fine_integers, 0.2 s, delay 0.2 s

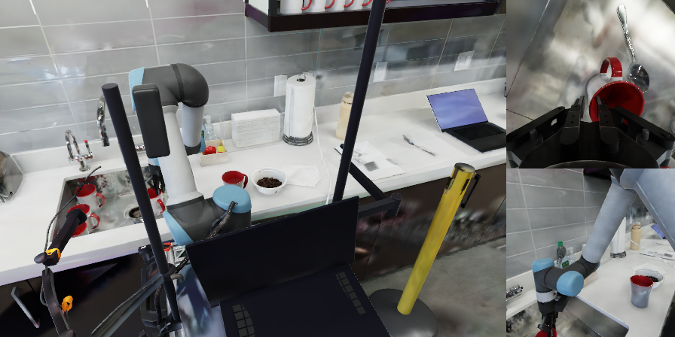R 488 248 -71, -6 8 -99, -55 83 10, 19. Camera -750 141 885, 78 -22 -58, -27 -96 0
48782,24753,-7141,8883,-29754,-1492,1925

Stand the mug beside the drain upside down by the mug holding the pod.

48832,24865,-5982,8875,-29752,-1484,32
